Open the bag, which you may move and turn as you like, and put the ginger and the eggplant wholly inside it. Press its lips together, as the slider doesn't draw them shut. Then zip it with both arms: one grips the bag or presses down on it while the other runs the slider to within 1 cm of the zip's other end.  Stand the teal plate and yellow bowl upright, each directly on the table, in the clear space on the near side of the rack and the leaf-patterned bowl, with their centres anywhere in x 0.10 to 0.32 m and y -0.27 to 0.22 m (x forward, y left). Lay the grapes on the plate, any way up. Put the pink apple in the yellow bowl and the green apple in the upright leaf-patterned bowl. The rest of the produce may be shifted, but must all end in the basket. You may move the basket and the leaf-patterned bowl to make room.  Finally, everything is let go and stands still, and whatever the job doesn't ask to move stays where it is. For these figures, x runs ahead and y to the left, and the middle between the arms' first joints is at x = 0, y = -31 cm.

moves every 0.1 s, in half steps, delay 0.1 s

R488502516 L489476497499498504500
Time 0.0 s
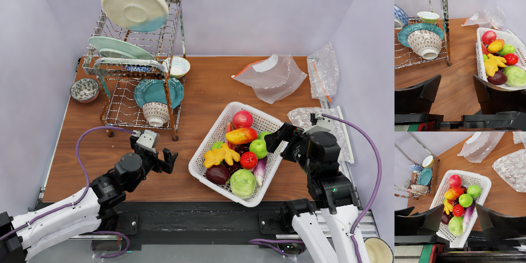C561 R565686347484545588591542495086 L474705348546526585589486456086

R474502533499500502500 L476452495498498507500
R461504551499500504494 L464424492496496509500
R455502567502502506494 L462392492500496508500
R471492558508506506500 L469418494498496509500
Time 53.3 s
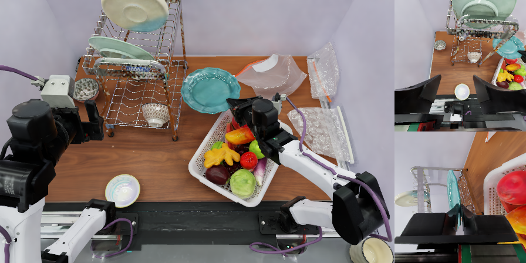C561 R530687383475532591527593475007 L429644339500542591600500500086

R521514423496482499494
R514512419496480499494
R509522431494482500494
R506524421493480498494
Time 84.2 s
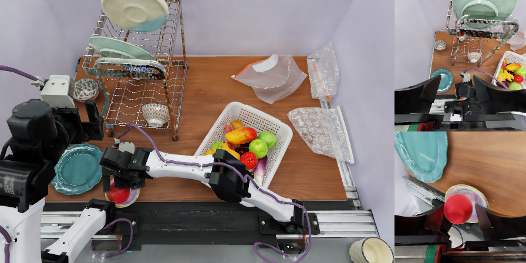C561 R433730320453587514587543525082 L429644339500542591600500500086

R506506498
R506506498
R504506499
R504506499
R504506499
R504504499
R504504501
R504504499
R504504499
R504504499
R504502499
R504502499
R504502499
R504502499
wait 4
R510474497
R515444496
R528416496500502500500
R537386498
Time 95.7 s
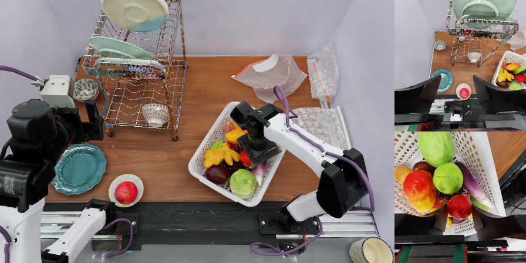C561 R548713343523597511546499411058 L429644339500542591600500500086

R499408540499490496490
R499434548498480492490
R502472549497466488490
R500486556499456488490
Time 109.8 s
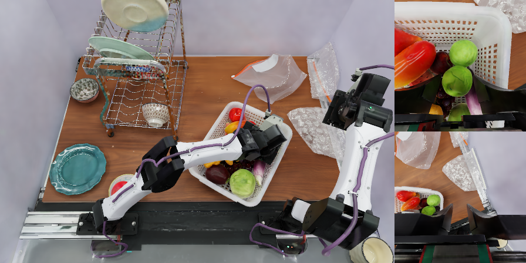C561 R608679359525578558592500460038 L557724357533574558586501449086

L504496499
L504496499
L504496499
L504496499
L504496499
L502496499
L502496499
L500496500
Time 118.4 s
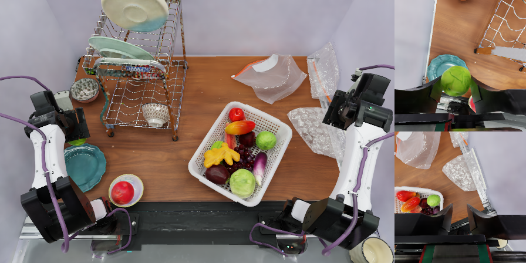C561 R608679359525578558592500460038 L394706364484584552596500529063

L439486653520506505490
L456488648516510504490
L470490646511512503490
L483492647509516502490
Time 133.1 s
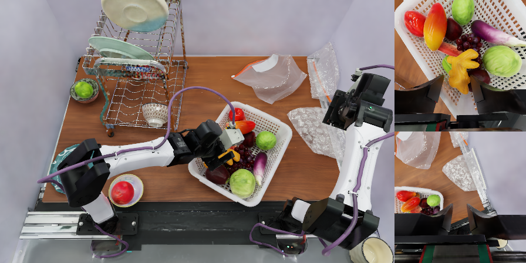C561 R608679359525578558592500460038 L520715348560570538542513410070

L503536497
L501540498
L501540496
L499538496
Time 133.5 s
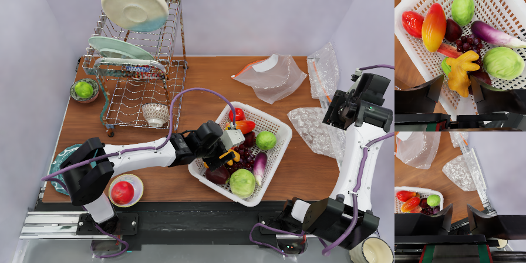C561 R608679359525578558592500460038 L521717349561570538542513410070

L498534494
L496530493497502505500
L494528493497502505500
L494526493
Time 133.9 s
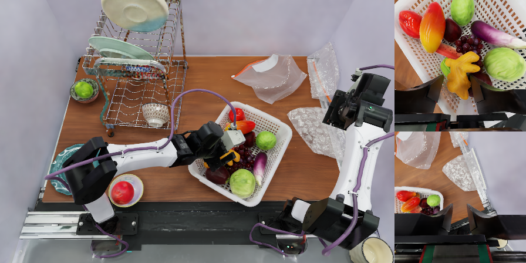C561 R608679359525578558592500460038 L522718349561569538542513410070

L492526494
L492524494
L490522495
L490520495495500506500
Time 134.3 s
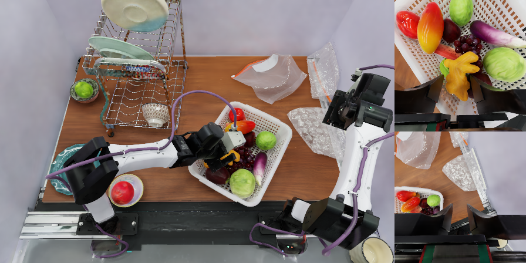C561 R608679359525578558592500460038 L522719348562569538541513410070

L488516495495500506500
L488516495495498506500
L486514496495498506500
L487514498495498506500
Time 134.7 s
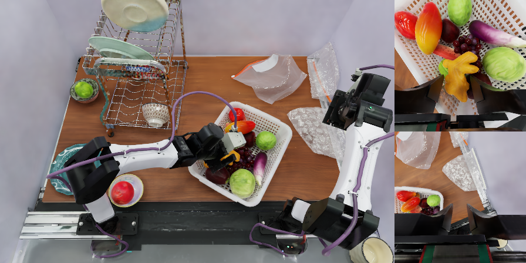C561 R608679359525578558592500460038 L523720348562569537540513409070

L489514497495498506500
L489512497495498506500
L489512497495498506500
L489512497495498506500
L489512497497498505500
L489512497497498505500
L489510497
L491510496
L493508498
L493508498
L493506498
L495506497
L496506499
L496504499
L496504499
L496504499
L496504499
L498504499
L498504499
L498502499
L498502499
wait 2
L498502501498500501460
L498502501498500501460
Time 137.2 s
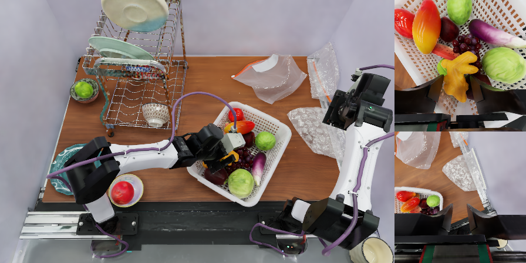C561 R608679359525578558592500460038 L522721348561570536540512409060

L502498499500500500460
L506494500501502498460
L506494500501502498460
L506494500501502498460
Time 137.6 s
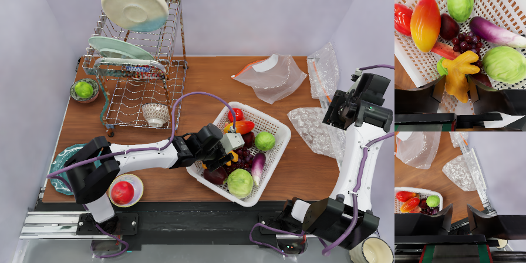C561 R608679359525578558592500460038 L521721348561571536540512409057

L506494500
L506494500
L507478502
L507462502
L507448502
L509432504
L512406505505500494490
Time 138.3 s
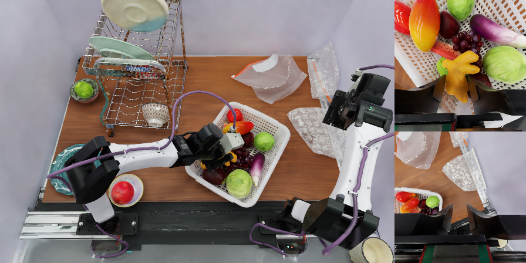C561 R608679359525578558592500460038 L520721347558574535540512409057

L512380507507502490490
L513352509510502485490
L520358513513502480490
L525336520517502474490
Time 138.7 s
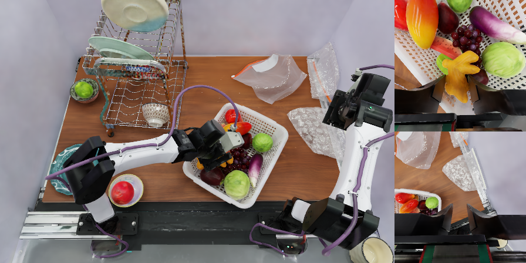C561 R608679359525578558592500460038 L515717345550581530539510409057

L532356524521502471490
L538372524520502469490
L543388525521502467490
L547396526521504467490
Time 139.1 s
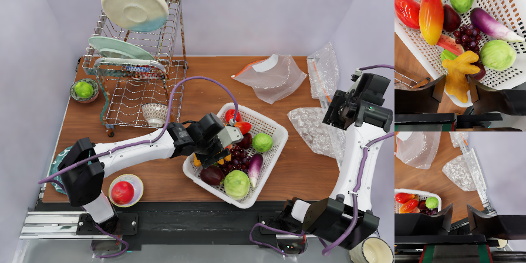C561 R608679359525578558592500460038 L513712344548583529540509409057

L554394528523504464490
L557392529525504464490
L553398526523504464490
L546418522520504469490
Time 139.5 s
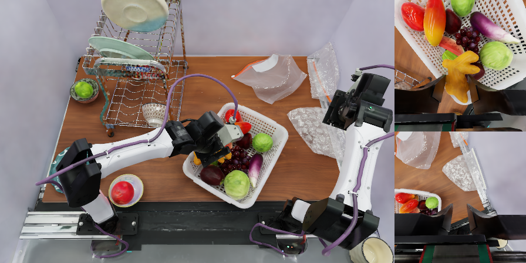C561 R608679359525578558592500460038 L514707345551580531540510409057

L536450517515504479490
L526482511507504490490
L518502505503502495490
L513506502
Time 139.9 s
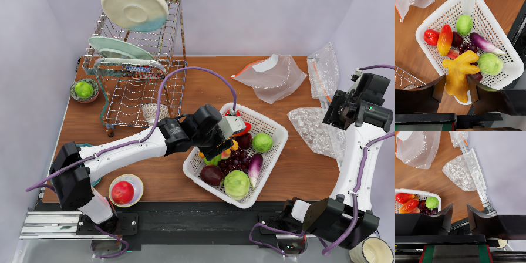C561 R608679359525578558592500460038 L518698348559572537541512410057

L509510502
L504514501
L500516500
L499512498
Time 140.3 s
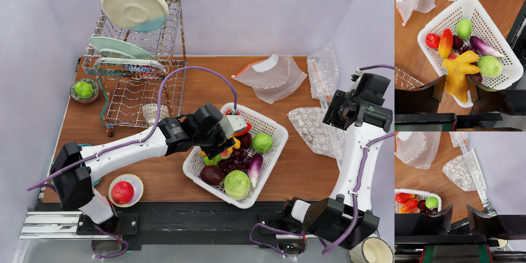C561 R608679359525578558592500460038 L519697349561570537541512410057

L497506497
L497504497
L497502497
L498502499
L498502499
L496502499
L498502499
L498502499
L497502497
L498502499
L498502499
L479502494
L463502488
L438502479
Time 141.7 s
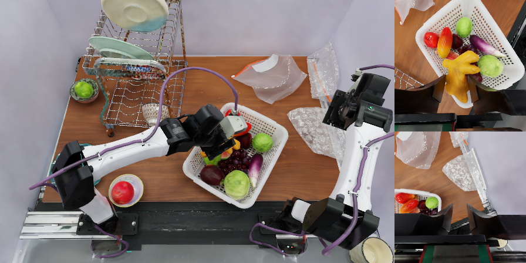C561 R608679359525578558592500460038 L519699348560571536541512410057

L419498472
L405490474
L403490476
L412498478
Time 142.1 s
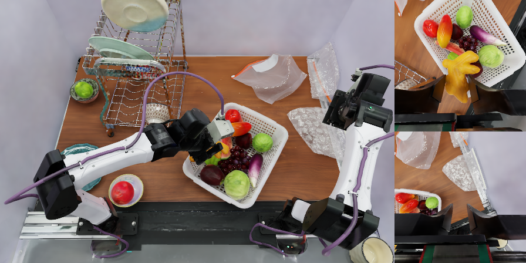C561 R608679359525578558592500460038 L508698344560571536542511410057

L411510480
L408518483
L400524486
L426520488
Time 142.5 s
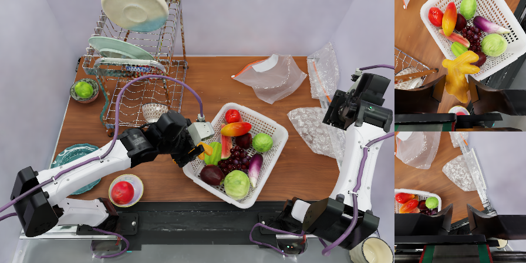C561 R608679359525578558592500460038 L495698342561570538543511410057

L430522489497504503490
L429528492497504503490
L410538493495502504490
L426532490495502504490
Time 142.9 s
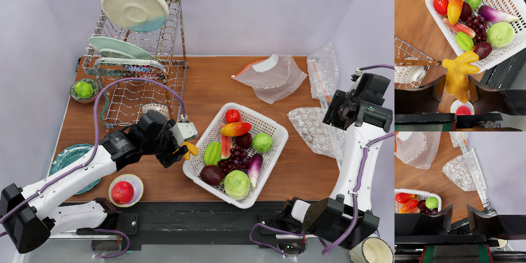C561 R608679359525578558592500460038 L483699343560570539544511411057

L431528491495506504490
L431532491494508502490
L435536492492508502490
L434536488494506502490
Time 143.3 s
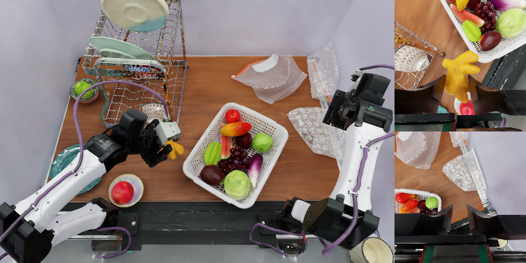C561 R608679359525578558592500460038 L471702344558571540547510412057

L447530484494510502490
L444536487494510502490
L440540495494508502490
L444554508494510500490
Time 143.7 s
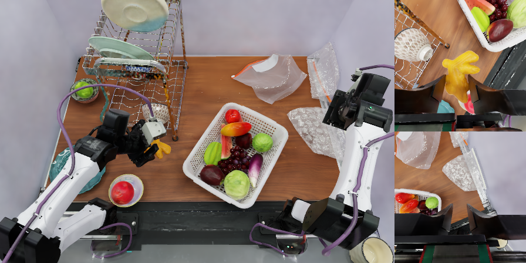C561 R608679359525578558592500460038 L461705346557572540549510413057

L453566518493510498490
L471560515493512498490
L492554521497512497490
L508544529503512495490
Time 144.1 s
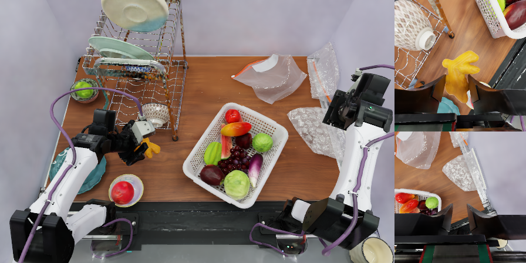C561 R608679359525578558592500460038 L452713349555574537550506413057

L514546542505510494490
L513554546503506495490
L515560546503506495490
L519556544505504496490
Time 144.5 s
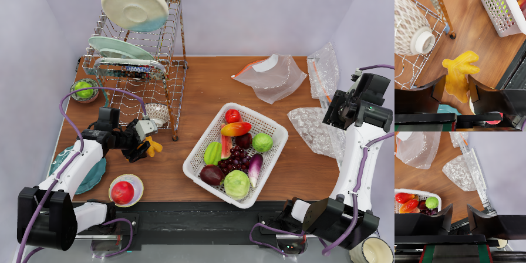C561 R608679359525578558592500460038 L454721355557575535547506412057

L521548536505504496490
L521542527505504496490
L518536520505502496490
L515534514
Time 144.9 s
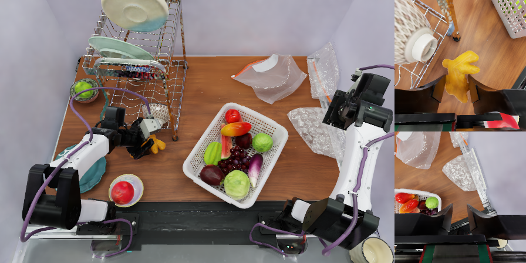C561 R608679359525578558592500460038 L455727361558574536545507411057

L513532509
L509526504
L506526500
L503528497
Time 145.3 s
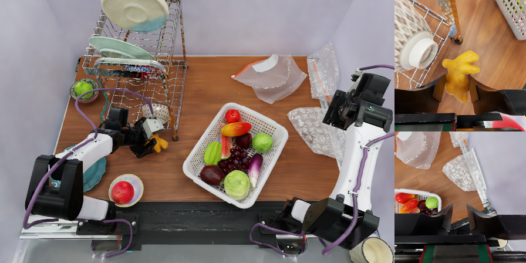C561 R608679359525578558592500460038 L457730363558572537545509411057

L502532493
L504534491494498500490
L504528491
L504522491
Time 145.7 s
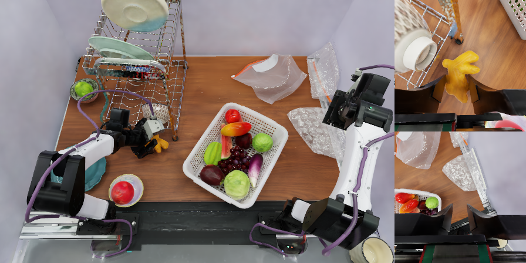C561 R608679359525578558592500460038 L457732364559572537545509411057

L502518491
L499516490496498499518
L499516488496498499518
L498516486494498500517
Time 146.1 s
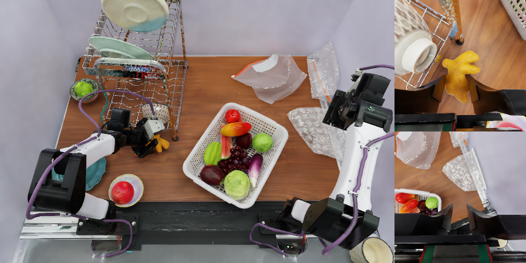C561 R608679359525578558592500460038 L458733365559572537545509411072

L497516484494498500500
L498516486494498500500
L499510490
L501506496
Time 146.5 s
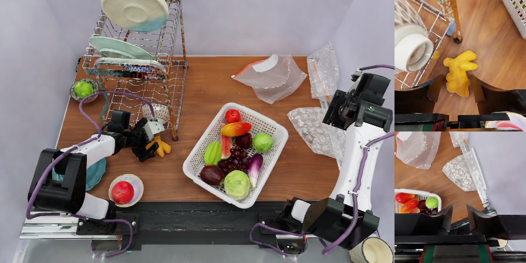C561 R608679359525578558592500460038 L458735363559573536545507411074

hold
hold
hold
hold
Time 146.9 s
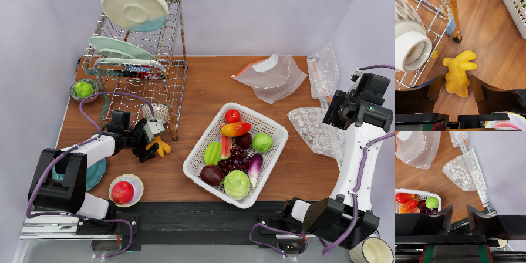C561 R608679359525578558592500460038 L458735363559573536546507411074

hold
L496482495
L491462492
L490440480498502501500
L490416472
L495398456499504496487
L496392437494506495487
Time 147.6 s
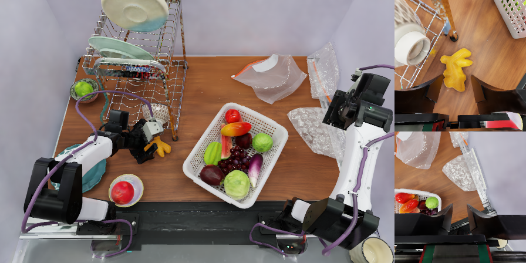C561 R608679359525578558592500460038 L457729359558573535546506411072

L513398417488508495480
L531406407484510494489
L550426421482508497491
L559442437483504499500
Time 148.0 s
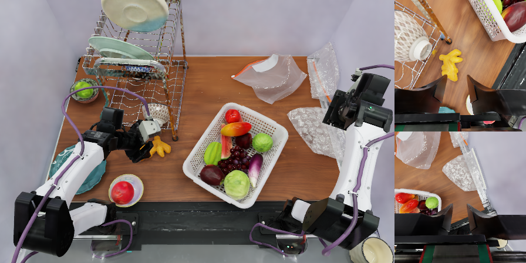C561 R608679359525578558592500460038 L459715350561573533543505410052

L562456461484496503500
L561460480488490503500
L576454490493486504500
L591450496495484506500
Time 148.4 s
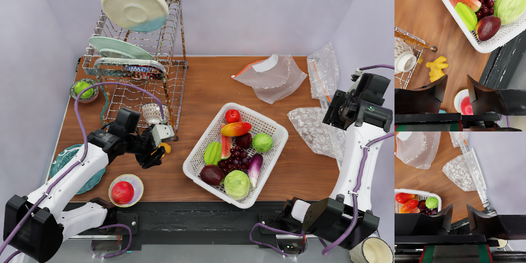C561 R608679359525578558592500460038 L471709342562575523538498407050

L616442499495482506500
L635434506497480505500
L646432509499476502500
L650432508499472502500
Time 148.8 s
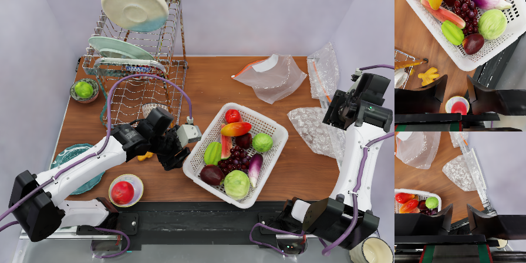C561 R608679359525578558592500460038 L490704337559579519537494407050

L635444506497468503500
L620456504492464502500
L585470506484452501500
L560480505477444500500
